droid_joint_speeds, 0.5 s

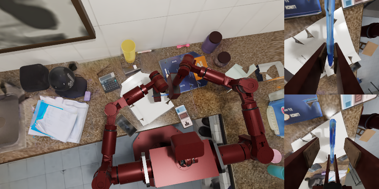R joints 24 96 -9 -52 119 86 152, 404 -51 185, -15 18 -97, -98 8 17, 44. L joints -22 105 0 -53 -111 93 25, 406 22 163, -18 -9 -98, -98 9 17, 10. Camera 164 163 1345, 22 -4 -98, -17 -99 0

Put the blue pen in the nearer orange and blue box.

[-0.01, 0.03, -0.13, -0.02, 0.07, -0.10, 0.00, 1.00, -0.03, -0.02, 0.06, -0.01, -0.07, -0.03, 0.02, 1.00]
